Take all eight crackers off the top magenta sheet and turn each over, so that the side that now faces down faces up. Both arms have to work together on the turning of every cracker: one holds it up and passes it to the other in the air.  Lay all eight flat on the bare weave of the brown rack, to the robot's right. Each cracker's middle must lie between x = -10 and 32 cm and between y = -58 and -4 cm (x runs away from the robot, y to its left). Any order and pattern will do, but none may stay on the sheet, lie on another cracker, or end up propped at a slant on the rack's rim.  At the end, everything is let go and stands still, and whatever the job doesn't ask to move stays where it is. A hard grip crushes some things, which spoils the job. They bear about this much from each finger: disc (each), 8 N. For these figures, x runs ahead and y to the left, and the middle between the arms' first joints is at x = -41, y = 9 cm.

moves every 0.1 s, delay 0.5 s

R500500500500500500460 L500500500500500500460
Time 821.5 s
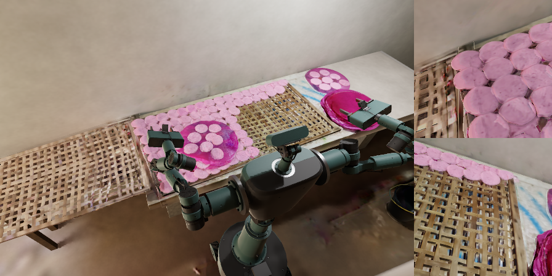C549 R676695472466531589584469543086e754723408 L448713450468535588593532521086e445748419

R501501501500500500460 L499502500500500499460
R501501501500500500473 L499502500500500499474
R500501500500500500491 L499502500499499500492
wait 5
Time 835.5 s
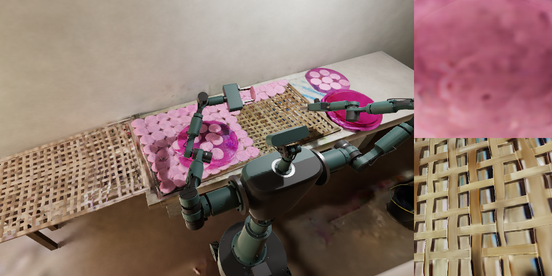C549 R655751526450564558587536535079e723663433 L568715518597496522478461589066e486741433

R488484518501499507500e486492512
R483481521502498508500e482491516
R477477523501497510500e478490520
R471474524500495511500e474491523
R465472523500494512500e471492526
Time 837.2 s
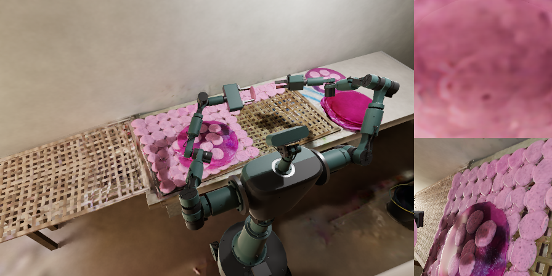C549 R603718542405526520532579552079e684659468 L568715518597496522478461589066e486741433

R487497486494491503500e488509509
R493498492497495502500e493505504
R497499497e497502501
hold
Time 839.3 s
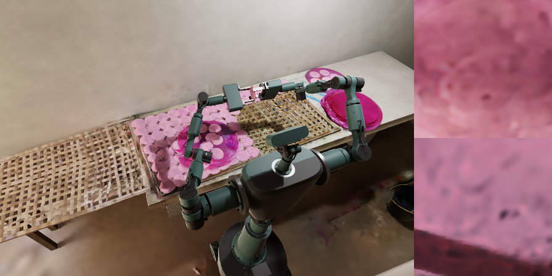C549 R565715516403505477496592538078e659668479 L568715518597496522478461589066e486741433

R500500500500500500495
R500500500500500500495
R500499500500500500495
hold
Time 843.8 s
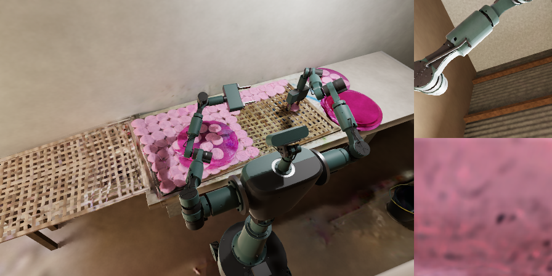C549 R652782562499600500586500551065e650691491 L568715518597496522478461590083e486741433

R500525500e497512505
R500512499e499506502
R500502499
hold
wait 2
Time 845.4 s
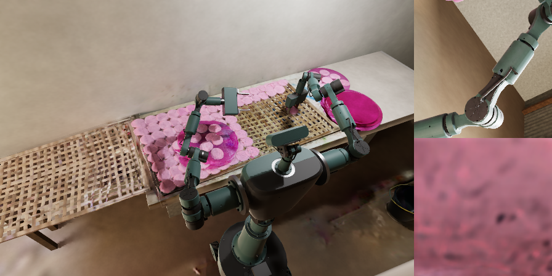C549 R652789562500600500586500551065e649694492 L561733512594529516508435575083e478737433

L407535481505518538500e474486493
L414523481501516533500e478486493
L427512482499513527500e482489493
L444506485498509520500e486493494
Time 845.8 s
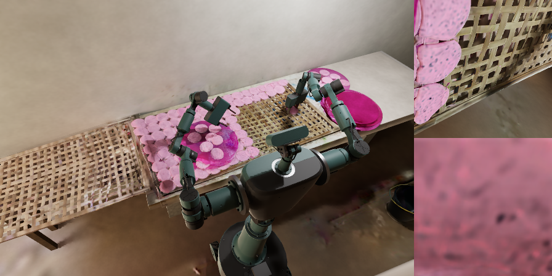C549 R652789562500600500586500551065e649694492 L535757505567573510561437548083e467732432

L468502491499505511500e492496497
L488500497499502504500e497498499
L498500500
hold
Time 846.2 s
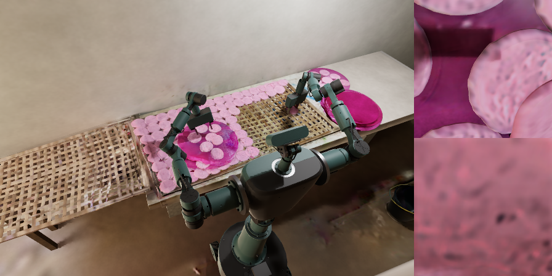C549 R652789562500600500586500551065e649694492 L497771497522598504595478523083e458725430

hold
hold
L500509501501500500500e497506499
L501526501502500501500e493515497
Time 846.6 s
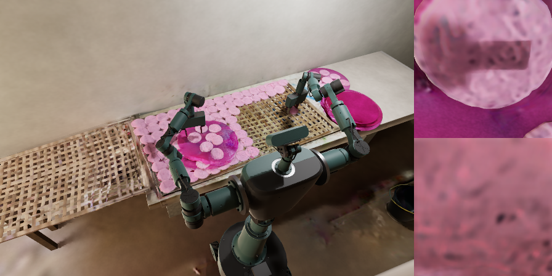C549 R652789562500600500586500551065e649694492 L485772494507600501598493517083e454724428

L502530501e493516497
L501516500e497508498
L500503500
hold
hold
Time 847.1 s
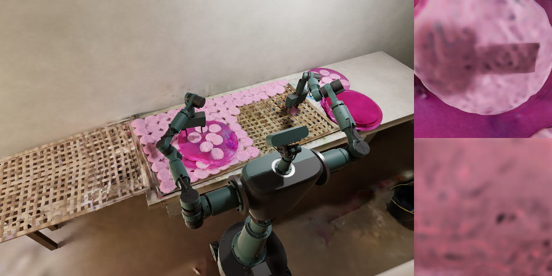C549 R652789562500600500586500551065e649694492 L485777494506600503599493516083e454725428

hold
R500500500500500500514 L500500500501501500495
R500500500500500500514 L500500500501501500495
R500500500500500500505 L500500500500500500495
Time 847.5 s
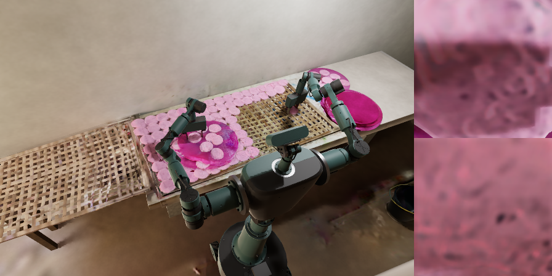C549 R652789562500600500586500551065e649694492 L485781494506600503599494516083e453728428

L500501500500500500495
L500500500500500500495
L500500500500500500495
L501500499500500500495
L500500500500500500495
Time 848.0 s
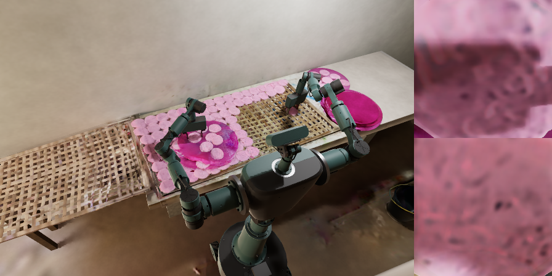C549 R652789562500600500586500551079e649694492 L485781494506600504599494515078e453728427

L500500500500500500495
L500500500500500500495
hold
hold
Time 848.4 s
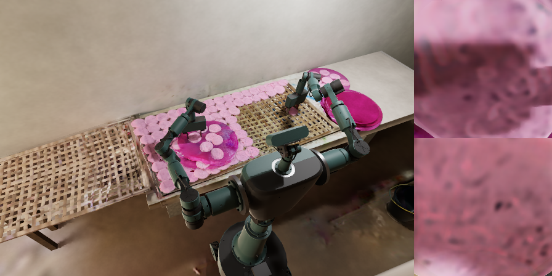C549 R652789562500600500586500551079e649694492 L485781494506600503599494515070e453728427

hold
hold
hold
hold
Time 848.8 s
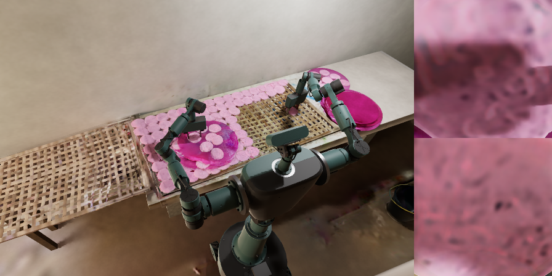C549 R652789562500600500586500551079e649694492 L485781494506600503599494515066e453728427

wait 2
R500494500 L500495500
R500488500 L500490500
R500487500 L500488500
R500486500 L500488500e509509504
R500486500 L500488500e512513504
R500486500 L501489500
R500486500 L501489500
R500489501 L500491500
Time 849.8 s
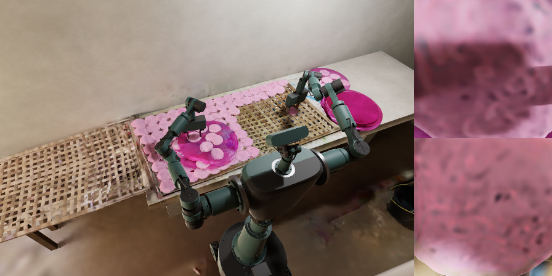C549 R652786562499600500586500551079e649692491 L485778494505600503599494516066e453728428

R500496500 L500496500e507507502
Le507509502
hold
hold
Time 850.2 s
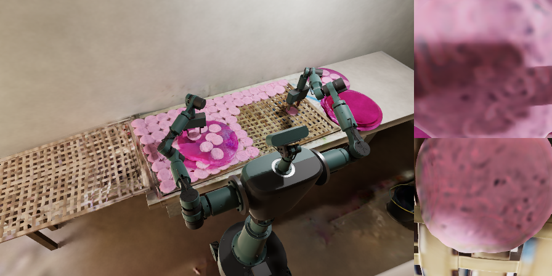C549 R652779562499600500586500551079e650690490 L485773494505600503599494516066e456729429

hold
hold
hold
L506500502500499498500e502501501
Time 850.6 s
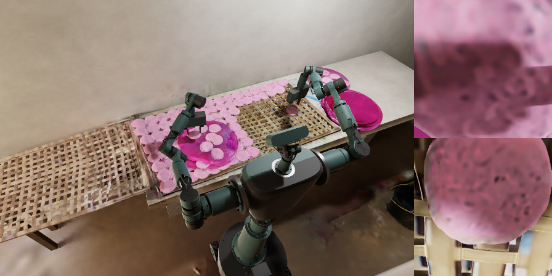C549 R652778562499600501586500552079e650689490 L485772494506600503598494516066e458730429

L523499506501496492500e505502502
L546497512502492483500e509505503
L565492516501488474500e514507504
L580483517498485468500e518508505
L589472518495483463500e522509505
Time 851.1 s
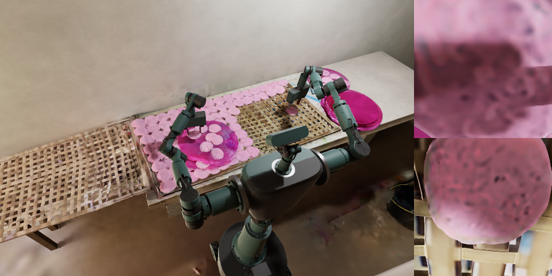C549 R652778562499600501586500552079e650689490 L486772494506600503598493516066e459730430

L592459518491482459500e524511505
L588447517486481457500e526510504
L578437516482482456500e525511503
L565434517479484457500e525510502
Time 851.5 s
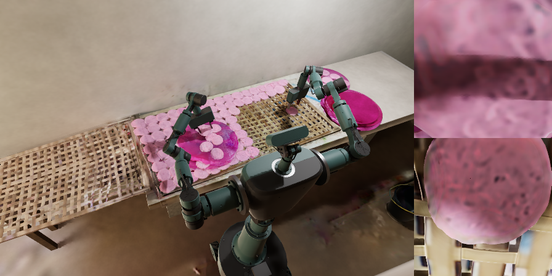C549 R652778562499600501586500552079e650689490 L508769500535593508589465530066e463732431

L549436517477486460500e523509501
L535442517478489465500e522507501
L522452516480493471500e519504500
L513466512484496478500e514502500
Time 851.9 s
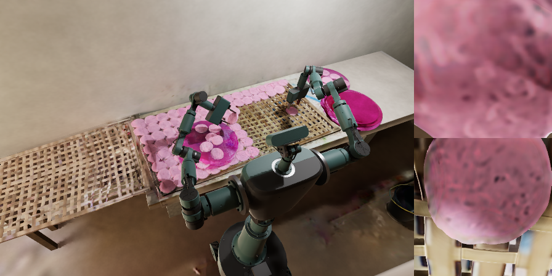C549 R652778562499600501586500552079e650689490 L550745509585551513532430563066e474736433

L507481507491498488500e508503500
L502493502497499496500e503502500
hold
hold
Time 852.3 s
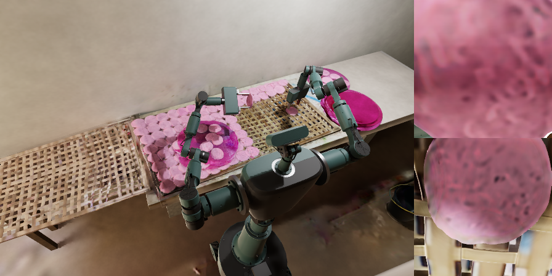C549 R652778562499600501586500552079e650689490 L566723515598510519489447584066e482740433

hold
hold
R490499495498500505500e502499500
R463497482494501518500e506493498
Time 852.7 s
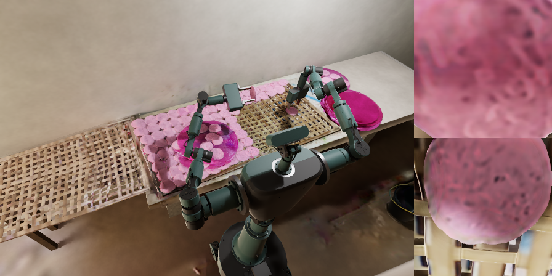C549 R652778562499600501586500552079e650689490 L568715518597496522478461589066e486740433

R429487468491501533500e510484495
R403465458490500545500e514477491
R391436454489499554500e518474489
R394408453490498558500e520474488
R412389457492499555500e520474486
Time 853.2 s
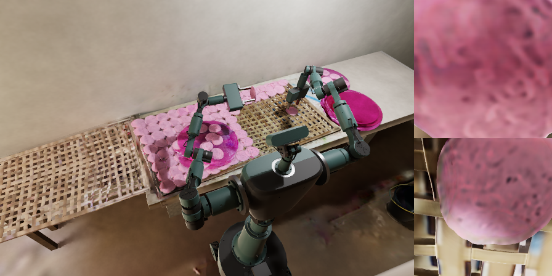C549 R645778558488599497586512550079e651687489 L568715518597496522478461589066e486740433

R437388462493499548500e519477487
R463407471496499538500e516483490
R483443483497500523500e510491494
R494478494499500508500e504497498
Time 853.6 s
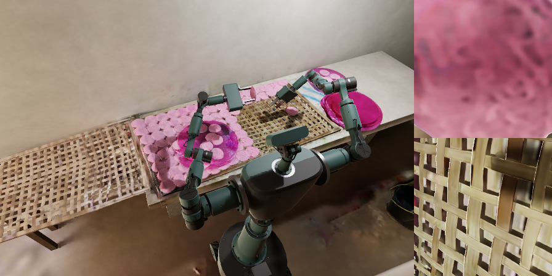C549 R605757542429569484556569546079e657679486 L568715518597496522478461589066e486740433

R499496499
hold
hold
hold
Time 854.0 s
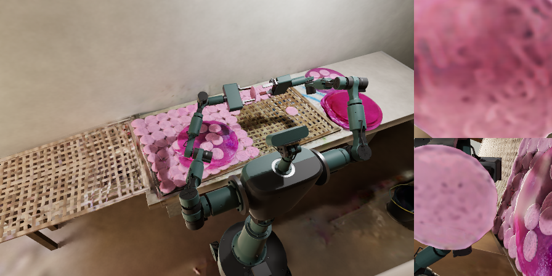C549 R581715527403510479501592539079e664670481 L568715518597496522478461589066e486740433

R484502492e491498498
R455508475e476494492
R452510470e473494490
R477506483e486498495
R496501496
hold
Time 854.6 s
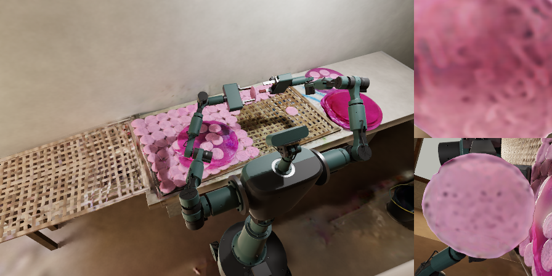C549 R579712526402506479497592539079e664669480 L568715518597496522478461589066e486740433

hold
hold
hold
R500500501500499500495
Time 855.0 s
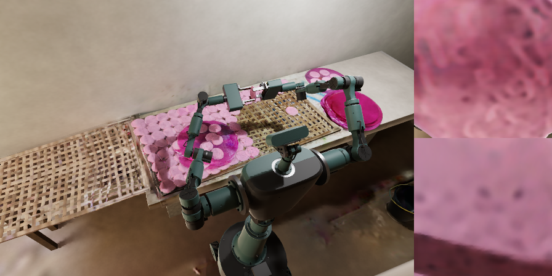C549 R566715517403506478497592538079e657667477 L568715518597496522478461589066e486740433

R500500500500499500495
R500500500500500500495
R500500500500500500495
R500500500500500500495
R500500500500500500495
R499500500500500500495
R500500500500500500495
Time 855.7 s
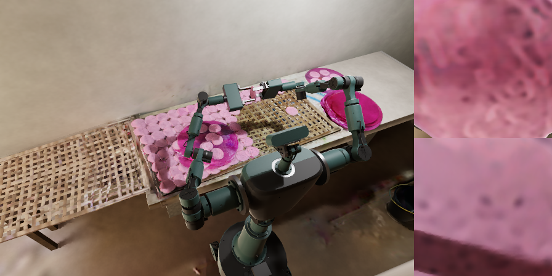C549 R566714517403506478497592539073e657667478 L568715518597496522478461589066e486740433

hold
hold
hold
hold
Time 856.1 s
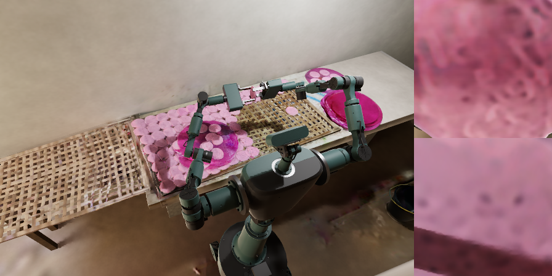C549 R566714517403506478497592539067e657667478 L568715518597496522478461589066e486740433

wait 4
L500500500500500500517
L500500500500500500517
L500500500500500500506
hold
hold
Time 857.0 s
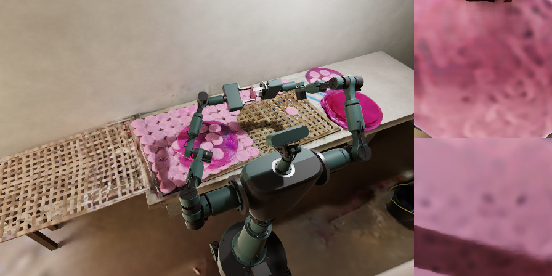C549 R566714517403506478497592539065e657667478 L568715518597496522478461589066e486740433

hold
hold
hold
hold
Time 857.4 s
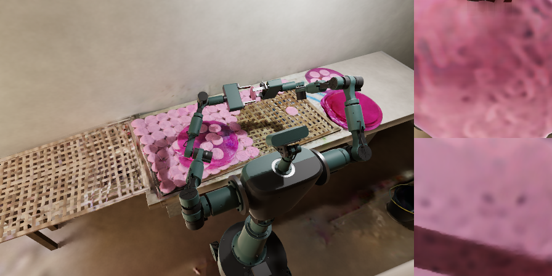C549 R566714517403506478497592539065e658667478 L568715518597496522478461589082e486740433

hold
R514499504e508500501
R539497510e522499503
R544497510e524499502
R522498505e513499501
R504500501
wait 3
R502514501500500495500e497501500
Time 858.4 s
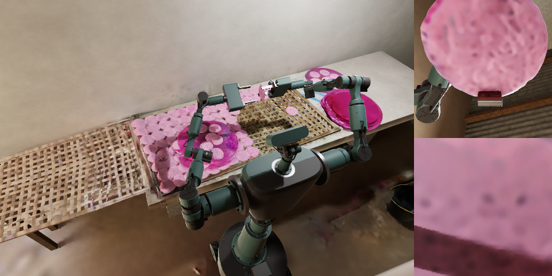C549 R579714521402506479497592539065e664667478 L568715518597496522478461589082e486740433

R511550505501501482500e490503501
R528591510503501466500e482505501
R555616515505501453500e475508501
R587619520508502446500e472509500
R615602526511501443500e471510499
R629571530512500445500e472511499
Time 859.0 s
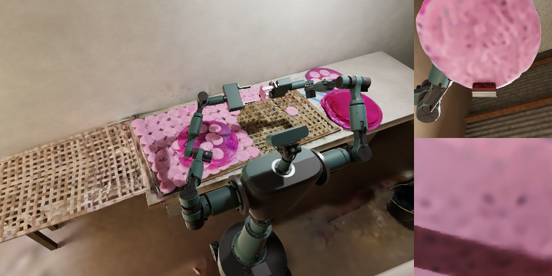C549 R580719521403513479504592539065e663667478 L568715518597496522478461589082e486740433

R625537531511500452500e476511498
R602511527509499463500e483509499
R561499517506499477500e489505499
R522498506502500491500e496501499
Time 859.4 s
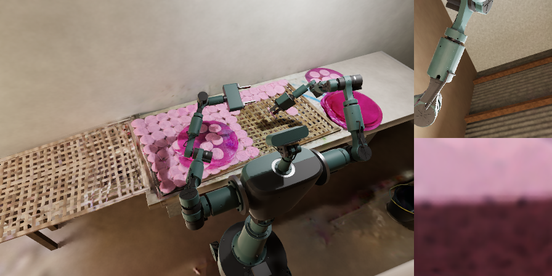C549 R610767528436576485564562546065e653671479 L568715518597496522478461589082e486740433

R504500501
hold
hold
hold
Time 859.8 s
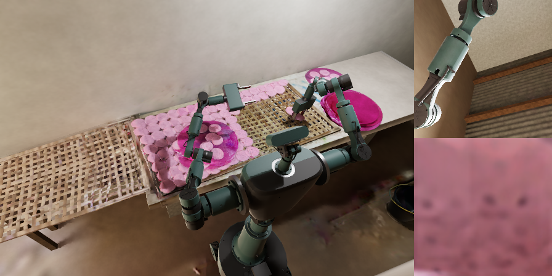C549 R657782540495600499586505551065e644675478 L568715518597496522478461589082e486740433

R500507500e500502502
R500522500e498509507
R500525500e497511508
R500512499e499505504
R500502499
hold
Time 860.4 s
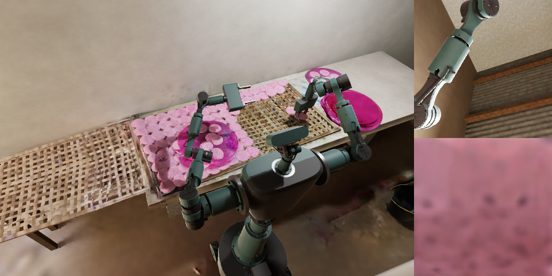C549 R660782541500600500586500551065e643676478 L568715518597496522478461589082e486740433

hold
hold
L501505499501501503500e500499500
L504519495502502510500e499497501
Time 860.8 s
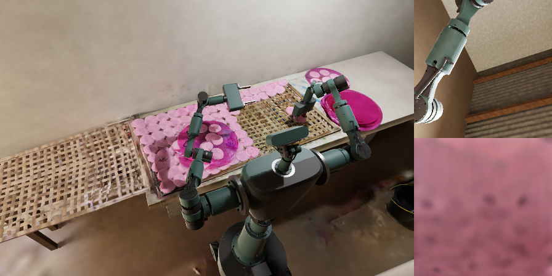C549 R660789541500600500586500551065e642679481 L568715518597496522478461589082e486740433

L505536491504503519500e497496501
L500553489506505528500e497492502
L490565488507506535500e497488502
L476572490508507541500e497487502
L458574494507506545500e498485502
L439567497507505548500e496485502
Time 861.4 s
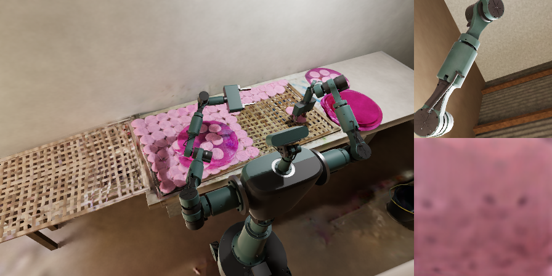C549 R660789541500600500586500551065e642678481 L569721517598506520484457589082e486739434

L424554501506503549500e497485502
L413537504505501549500e498485501
L410517505505499546500e498486501
L413499505505497542500e498488501
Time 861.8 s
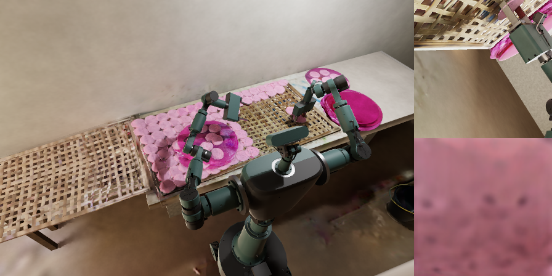C549 R660789541500600500586500551065e642678481 L563750512582556514520449584082e485734435

L422487504504497537500e499488500
L437481502503497530500e500490500
L456481501503496522500e499493500
L475487500502498513500e499496500
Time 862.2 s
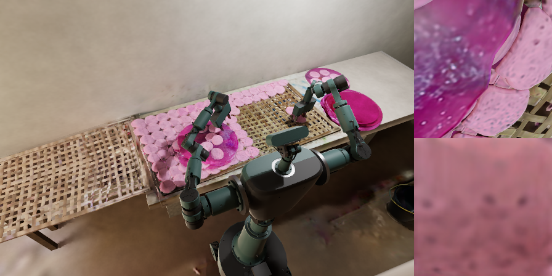C549 R660789541500600500586500551065e642678481 L524772513515597520556475579082e484727435

L491495500501500505500e499499500
L498499500
hold
hold
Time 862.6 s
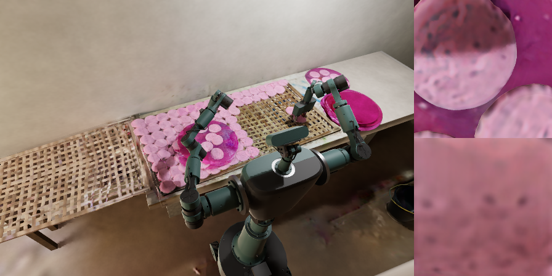C549 R660789541500600500586500551065e642678481 L498766514474593525559495580082e483723435

hold
L500510500497500497500e501501500
L501533501492500490500e504503500
L503548499489500485500e505504500
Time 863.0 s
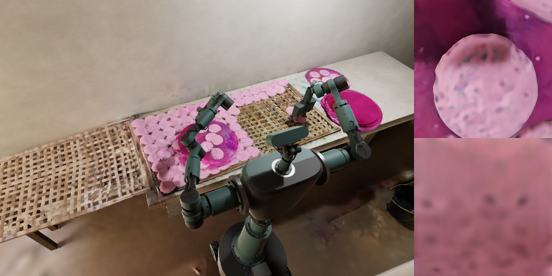C549 R660789541500600500586500551065e642678481 L494764514466590526558499581082e483723435

L505539498491500487500e504503500
L502517498496500494500e502501500
L501503499
hold
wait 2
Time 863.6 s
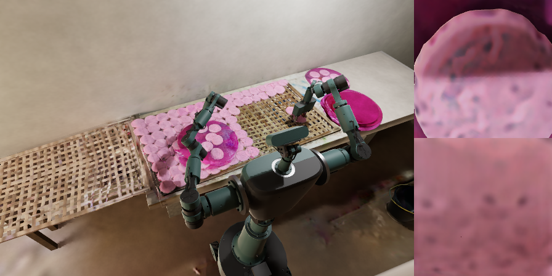C549 R660789541500600500586500551065e642678481 L493778514479597514558501581082e484723435

hold
R500500500500500500514 L500500500500500501495
R500501500500500500514 L500500500500500501495
R500500500500500500505 L500500500500500500495
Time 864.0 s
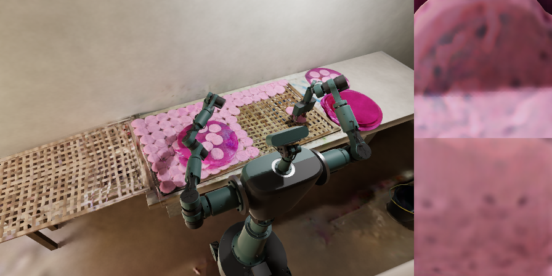C549 R660789541500600500586500551065e642678481 L495780513483598513559500581082e485724435

L499500500500500500495
L500500500500500500495
L500500500500500500495
L500500500500500500495
L500500500500500500495
